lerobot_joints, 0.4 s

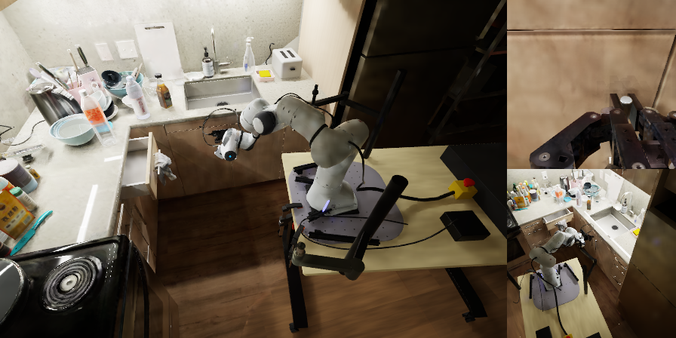R joints -52 86 5 -60 -139 135 -26, 678 480 -180, 94 17 -31, 18 -98 0, 13. Camera -673 349 881, 70 -4 -72, -5 -100 0
{"j1.pos": -52.1, "j2.pos": 85.9, "j3.pos": 5.4, "j4.pos": -59.7, "j5.pos": -138.8, "j6.pos": 134.8, "j7.pos": -26.0, "grip.pos": 15}

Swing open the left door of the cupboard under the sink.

{"j1.pos": -50.0, "j2.pos": 78.8, "j3.pos": 6.1, "j4.pos": -73.2, "j5.pos": -136.6, "j6.pos": 127.5, "j7.pos": -23.1, "grip.pos": 0}
